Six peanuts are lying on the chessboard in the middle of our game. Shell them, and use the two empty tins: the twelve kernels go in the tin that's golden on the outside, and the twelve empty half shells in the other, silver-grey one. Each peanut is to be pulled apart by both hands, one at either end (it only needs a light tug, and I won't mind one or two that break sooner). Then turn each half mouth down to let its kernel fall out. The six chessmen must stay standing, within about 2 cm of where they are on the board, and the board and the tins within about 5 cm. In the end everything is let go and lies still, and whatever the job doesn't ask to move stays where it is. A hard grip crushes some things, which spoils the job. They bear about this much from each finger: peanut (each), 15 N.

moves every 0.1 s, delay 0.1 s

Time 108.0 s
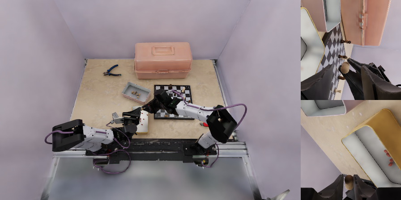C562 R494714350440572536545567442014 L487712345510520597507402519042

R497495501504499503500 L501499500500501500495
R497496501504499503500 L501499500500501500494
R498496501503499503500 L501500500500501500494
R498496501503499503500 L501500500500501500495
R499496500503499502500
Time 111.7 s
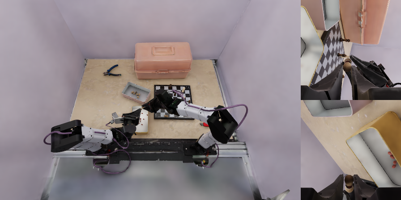C562 R496713354440569541542570442014 L486711345512520597506402519013

R521500525500509500500 L496502497499501504500
R520500523500509500500 L494504498499510515500
R520500523500508500500 L494506497498519525500
R516500519500507500500 L495511495496533540500
R513499516500506500500 L498518492495543551500
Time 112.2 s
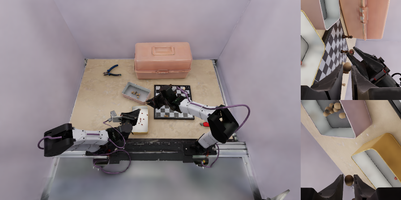C562 R502713361444569546537570439014 L484708345520521596520404518013

R508499510500504501500 L502530487493553563500
R506499508500503501500 L507534482491560568500
R504499507 L510534479490561566500
R504499507 L508534476489560561500
R504499507 L505531477491550548500
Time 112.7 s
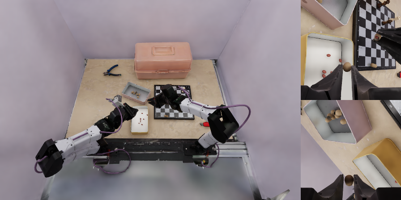C562 R503713362445569546536570438014 L483715345542554573582444495013

R504499507 L501524481493539537500
R503499506 L499513487497525521500
R501499504 L500503494500515511500
R499499502 L503491498501508504500
L504482501501504501500
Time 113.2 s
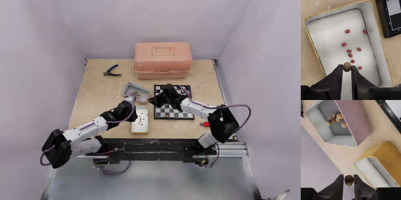C562 R505713363446569547535570438014 L482724340541573555591471470013

L505473503
L506468505501502498500
R498499499 L503471516501500498500
R496499497 L500475527501499499500
R487500486 L495482549501496501500
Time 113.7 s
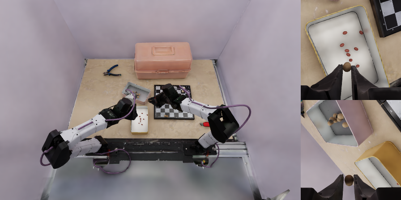C562 R504713364445569548534570437014 L481716345540573555591473470013

R479501476 L494489563501496503500
R468501462506496496500 L493492576501496503500
R462501453511492494500 L494491584503496503500
R462501454523483488500 L496487589505496502500
R465500459533477484500 L497486591507497502500
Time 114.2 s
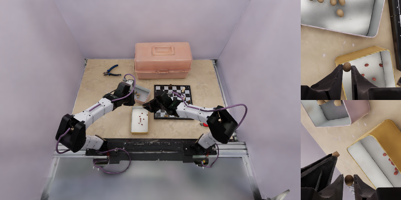C562 R492714349443569545543572446014 L476718370528578555596479480013

R474502472545469479500 L497493584506497501500
R481507481553463475500 L496500577506497501500
R491513493558458472500 L497509557505498500500
R497515501561455469500 L500514541505499500500
R499514504561454469500 L502516526505500499500
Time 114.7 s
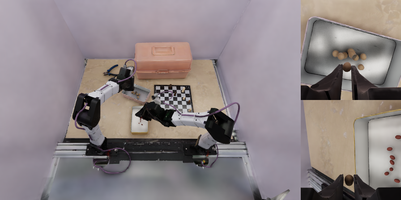C562 R485717339435556552570570513014 L472724394522579557598484485013

R498511503560453470500 L504515520506500498500
R496510500554456474500 L504514516506500497500
R495511497547460477500 L502516512504500498500
R495510496535470483500 L501513509503499498500
R495509496524479489500 L501509508502499498500
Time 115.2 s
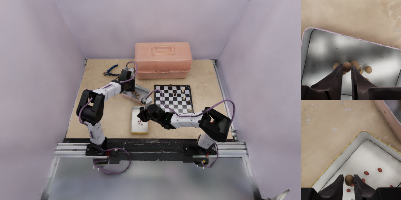C562 R486722341426546549563522574014 L474730397523577560597484484013

R495507496515486494500 L499507505
R495507495509491497500 L499504505
R496506494505493498500 L500501506
R497504494503495499500 L500500506
R497504494502496499500 L500501505
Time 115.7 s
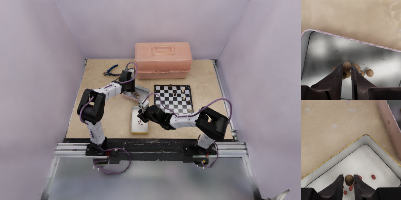C562 R485723342424544547557511582014 L474731397523577560597484484013

R497504494501496499500 L500501505
R498504494501496499500 L501500503
R498504494501497499500 L502500502
R498503495 L502499500
R498502497
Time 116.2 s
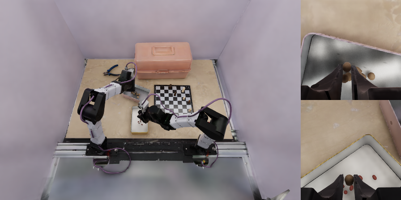C562 R485724341423544546555509583014 L473732399523576561597483484013

hold
hold
hold
hold
L500499500500500500515
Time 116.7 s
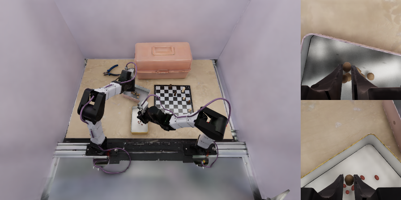C562 R484724340422544545554509584014 L473732399523576561597483484013

L500499500500500500515
L500499500500500500512
hold
hold
hold
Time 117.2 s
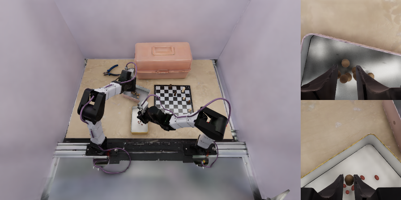C562 R484724340422544545554509584014 L473732399523576561597483484028

R501496500 L500492500
R501491500 L500485500
R501482500 L500470500
R501474500 L501454501
R499465501 L501438503
R496458502 L501429502503500499500
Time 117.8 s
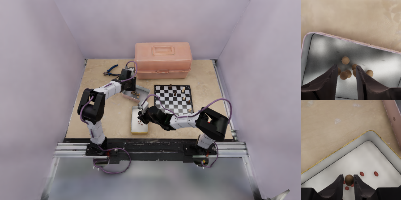C562 R486723340424546545554509584014 L473727399523578559597484484028

R495463503 L497434494504497497500
R498473502 L493446487503495496500
R497483514498503499500 L480466470504486490500
R495486527497505497500 L470479459505478485500
R490484550496509497500 L457489445508467478500
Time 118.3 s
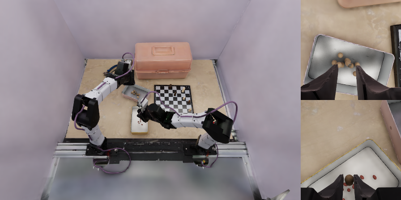C562 R484715341423546545554509583014 L470711392523574564597477492028

R489491567493513494500 L452485446514459473500
R491500578490515491500 L451481450519454470500
R492504580488516489500 L450479454521452468500
R493507577488516489500 L454481463520455470500
R494511573487515489500 L457487467517459473500
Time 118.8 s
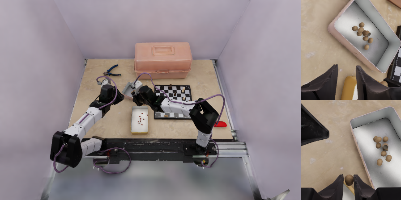C562 R475713375437554555570510570014 L451710365507556583575442533028

R499519560488514490500 L468491480511469481500
R502526549488512491500 L477497488507478487500
R508532528491510492500 L485500497502486493500
R509531515493507494500 L489506498499491497500
R510527506496505496500 L491505499499494500500
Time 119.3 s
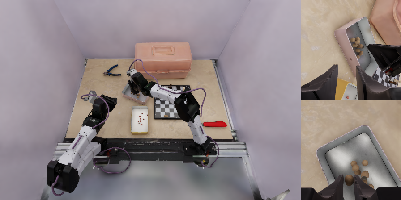C562 R473723390447565555577510563014 L446707361498547588557428540028

R508522506498505499500 L492504499499495501500
R506519505499504499500 L493506499498496502500
R506519506500504500500 L493506499498496502500
R506513506500504500500 L494505499498497502500
R506507506500504500500 L496504499
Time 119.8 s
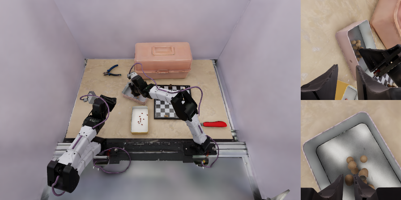C562 R473731389448567554578510562014 L444708361495548588556428542028

R505500507501504500514 L498503499
R504499507501504500513 L499502499
R505500507500504500510
R505500506500504500500
R505500506500503500500
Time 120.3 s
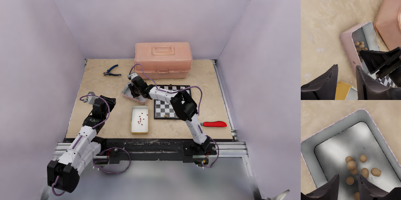C562 R473731389449566555578510561027 L444708360493549587556430544028

R504500505
R503500504
R501500502
hold
hold
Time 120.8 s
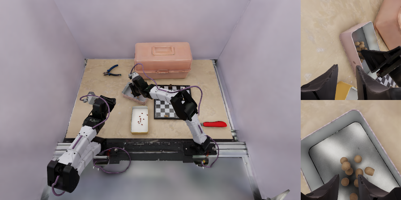C562 R475732391450566556580510559027 L444708360493549587556430544028

R499498500
R499498500
R499498500
R499498500
R499498500
R499498500
R499498500
R499498500
hold
R499498500
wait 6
R500494499
R500488499
R500475499
R501464499
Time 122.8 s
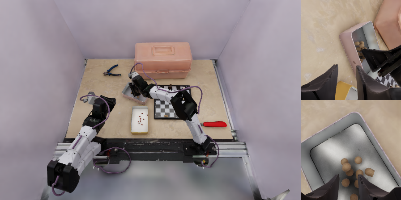C562 R474730391450566556580510559027 L444709360494549587556429544028

R501457498
R502452497
R510458489499497497500
R518463482497495495500
R534471468494488488500
